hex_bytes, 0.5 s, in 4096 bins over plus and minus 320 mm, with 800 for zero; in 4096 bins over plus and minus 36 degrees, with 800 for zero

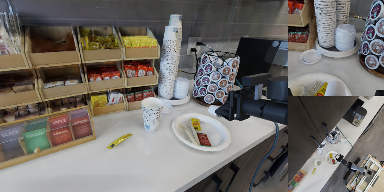R 307 296 446, -39 28 88, 91 -1 40, 40. Camera 405, 1 47 88, 100 -2 0

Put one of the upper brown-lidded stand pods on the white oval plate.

6C88188538077A4808B24
